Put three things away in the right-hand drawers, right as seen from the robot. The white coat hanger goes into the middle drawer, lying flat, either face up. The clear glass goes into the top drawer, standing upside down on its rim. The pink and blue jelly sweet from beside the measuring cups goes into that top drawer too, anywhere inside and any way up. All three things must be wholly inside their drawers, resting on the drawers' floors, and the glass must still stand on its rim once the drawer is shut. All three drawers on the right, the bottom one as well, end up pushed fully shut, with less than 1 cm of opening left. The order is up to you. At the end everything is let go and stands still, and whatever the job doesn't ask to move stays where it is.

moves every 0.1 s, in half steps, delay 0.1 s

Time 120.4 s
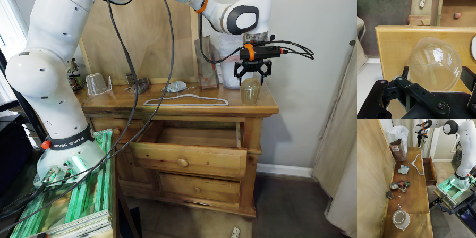C527 R573568439502599512403499525082e462465398

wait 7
R500480500
R499462498
R476446485
R453432471
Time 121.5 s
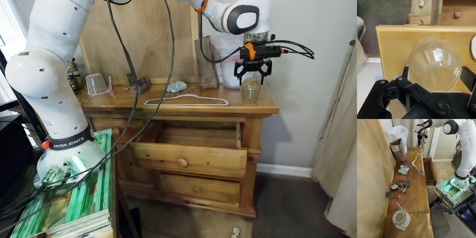C527 R573567439503599513403499525082e462464397

R396444454
R350460442
R316476434
R296484430
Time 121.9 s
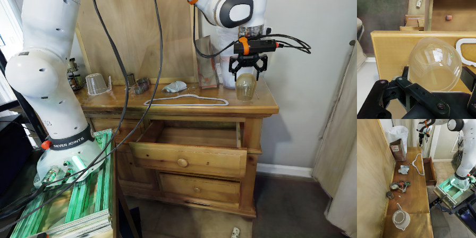C527 R564561435502599514403498525082e454455393

R287488429495498497490
R287488429494498496490
R302506435494504496490
R319522442496510495490
